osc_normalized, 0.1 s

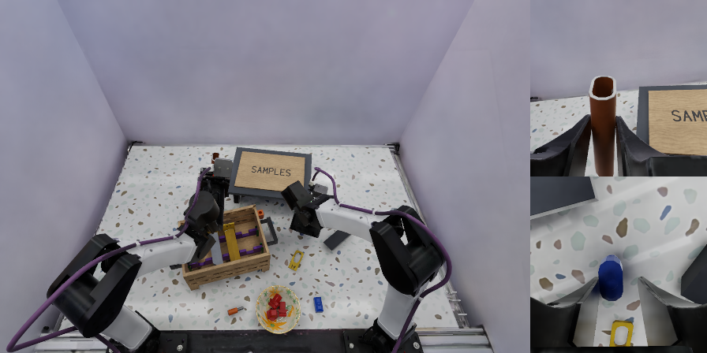R 338 -136 31, 48 -19 -86, -36 -93 1, 39. L 420 146 244, 99 3 12, 5 -98 -20, 22. Camera -110 21 871, 62 -2 -78, -2 -100 2

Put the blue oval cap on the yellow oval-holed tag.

[-0.003, -0.001, -0.002, 0.000, 0.000, 0.000, 0.08, 0.000, 0.000, 0.000, 0.000, 0.000, 0.000, 1.00]
